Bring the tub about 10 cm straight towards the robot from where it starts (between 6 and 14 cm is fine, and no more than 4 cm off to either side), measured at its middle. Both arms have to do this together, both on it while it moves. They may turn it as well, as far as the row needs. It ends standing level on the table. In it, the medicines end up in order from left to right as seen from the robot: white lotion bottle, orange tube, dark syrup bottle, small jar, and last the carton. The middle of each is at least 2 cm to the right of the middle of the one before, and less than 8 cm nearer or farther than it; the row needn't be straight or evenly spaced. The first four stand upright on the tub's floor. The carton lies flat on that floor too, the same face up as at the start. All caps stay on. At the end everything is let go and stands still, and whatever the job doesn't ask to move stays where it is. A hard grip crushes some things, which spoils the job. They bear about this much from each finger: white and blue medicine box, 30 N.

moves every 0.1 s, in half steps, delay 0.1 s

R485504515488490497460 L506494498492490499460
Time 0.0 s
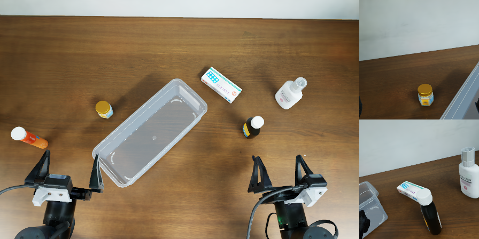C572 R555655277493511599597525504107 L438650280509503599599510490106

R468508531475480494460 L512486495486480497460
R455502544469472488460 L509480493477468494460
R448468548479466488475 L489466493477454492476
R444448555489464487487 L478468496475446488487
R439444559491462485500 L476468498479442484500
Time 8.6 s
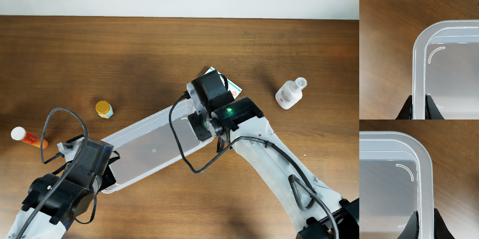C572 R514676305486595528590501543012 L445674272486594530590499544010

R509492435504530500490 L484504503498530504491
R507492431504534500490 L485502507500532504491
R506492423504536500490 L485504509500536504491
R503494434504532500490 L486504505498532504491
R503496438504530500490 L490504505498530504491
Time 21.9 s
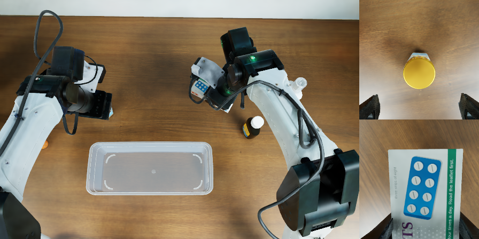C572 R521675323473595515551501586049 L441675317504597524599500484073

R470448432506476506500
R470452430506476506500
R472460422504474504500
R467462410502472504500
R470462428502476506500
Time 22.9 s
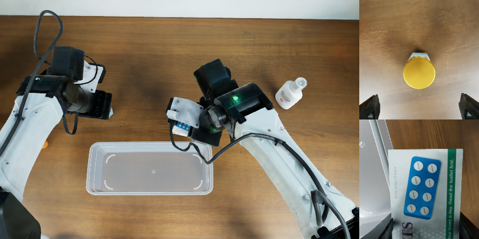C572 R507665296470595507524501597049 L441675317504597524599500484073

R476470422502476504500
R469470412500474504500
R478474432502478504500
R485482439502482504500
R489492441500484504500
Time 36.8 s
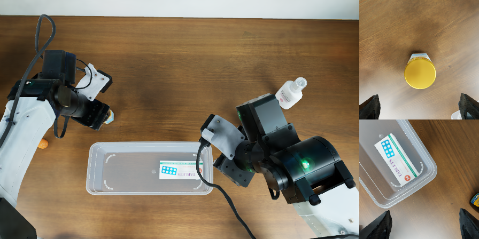C572 R522647278470593520556500583061 L441674314512597521587500451073

R498496502
R498496502
R498496502
R498496502
R498496502
R498496502
R498496502
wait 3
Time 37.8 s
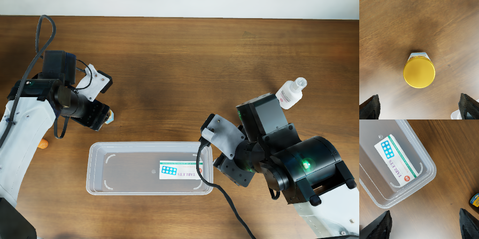C572 R522647278470593520556500583061 L441674313512597521587500451073

hold
L502524504
L504542506
L504552506
L504542502
L506530506
L507524509
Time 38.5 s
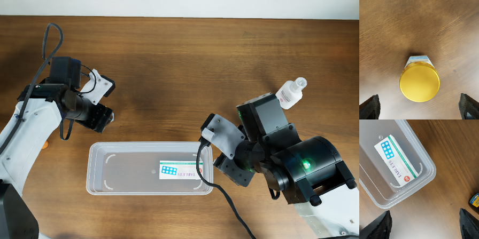C572 R522647278470593520556500583061 L442682314512597520587499451073

L507522509
L507522507
L509518507
L509518507
L507518507
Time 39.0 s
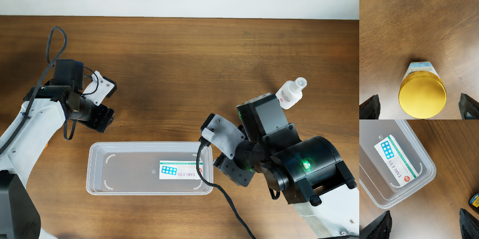C572 R522647278470593520556500583061 L442686315512597520587499451073

L507516507
L506510506
L506504506
L506502506
L506500506
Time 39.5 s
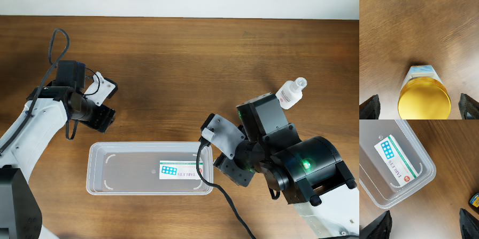C572 R522647278470593520556500583061 L442688315512597520587499451073

L506502506
L506500506
L506502502
L506502500
hold
hold
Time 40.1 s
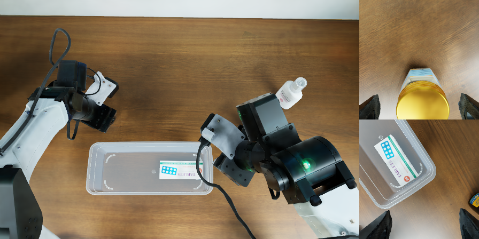C572 R522647279470593520556500583061 L442689316513597521587499451073

hold
hold
L500500500500500500492
L500498500500500500492
L500498502500500500484
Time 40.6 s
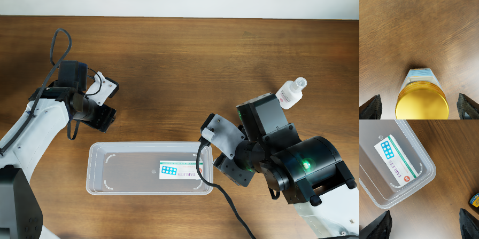C572 R522647279470593520556500583061 L442689316512597521587499452067

L500498500500500500484
L500498502500500500484
L500498502500500500484
L500498500500500500484
L500498502500500500484
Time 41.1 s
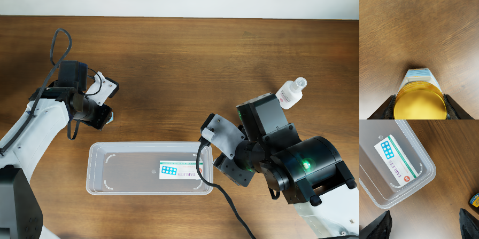C572 R522647279470593520556500583061 L442689316512597521587500452042

L500498502500500500484
L500498502500500500492
L500498502500500500492
R525502516500504500500 L501472510506498500492
R553504530502510502500 L502446520510498499490
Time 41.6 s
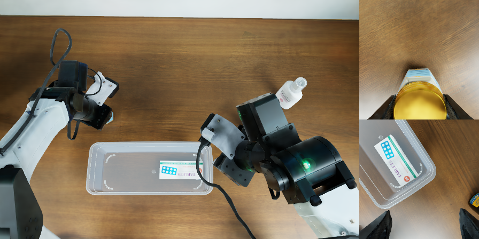C572 R522647279470593521556500583061 L442689316512597521588500452041

R563506537502512502500 L504428530514498499490
R565510537502508504500 L508404529518498499490
R565512537500506504500 L514388521518496499490
R567516541500506504500 L517376511518494499490
R545518531 L513392517520494498490
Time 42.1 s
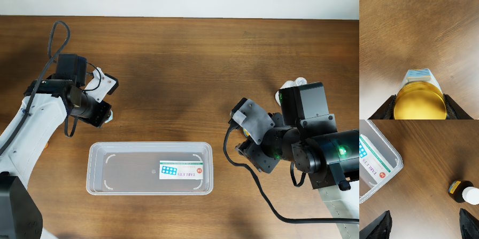C572 R537646287471592528567498575061 L444681315512598518588498453041

R545516531498502504500 L518400503518490499490
R551514536498504504500 L523404482510486499490
R566516545500508504500 L532398469508484499490
R547516532 L523406490514486499490
R547516532498504504500 L529416486516480499490
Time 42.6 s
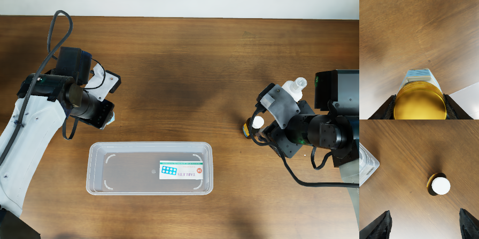C572 R549647294472591531572498569061 L449668309510598517590498457041

R553514538500506506500 L534428469514476499490
R568518545500508506500 L544428454510474499490
R549518530498504504500 L531438463510476497490
R547518532498504504500 L531454461510472497490
R553516538500506506500 L537464457510470499490
